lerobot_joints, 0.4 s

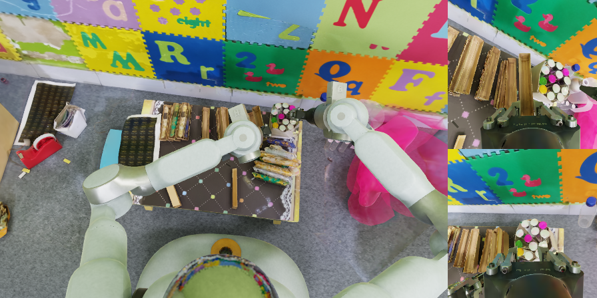R joints 0 38 -44 90 123 -41 37, 612 -186 177, 44 32 -84, 10 -95 -30, 36. L joints 12 -76 39 -88 -123 2 -72, 567 -93 127, 47 -24 -85, 27 -87 40, 24. Camera 27 1 1249, 39 2 -92, 7 -100 1
{"right_j1.pos": -0.4, "right_j2.pos": 37.7, "right_j3.pos": -44.3, "right_j4.pos": 89.7, "right_j5.pos": 122.6, "right_j6.pos": -41.3, "right_j7.pos": 36.7, "right_grip.pos": 35, "left_j1.pos": 12.1, "left_j2.pos": -75.6, "left_j3.pos": 38.6, "left_j4.pos": -87.7, "left_j5.pos": -122.9, "left_j6.pos": 2.2, "left_j7.pos": -71.6, "left_grip.pos": 24}

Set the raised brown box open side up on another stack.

{"right_j1.pos": 3.5, "right_j2.pos": 38.3, "right_j3.pos": -49.2, "right_j4.pos": 89.0, "right_j5.pos": 122.5, "right_j6.pos": -40.5, "right_j7.pos": 36.7, "right_grip.pos": 36, "left_j1.pos": 9.4, "left_j2.pos": -77.3, "left_j3.pos": 40.6, "left_j4.pos": -84.2, "left_j5.pos": -124.5, "left_j6.pos": 2.8, "left_j7.pos": -72.5, "left_grip.pos": 20}
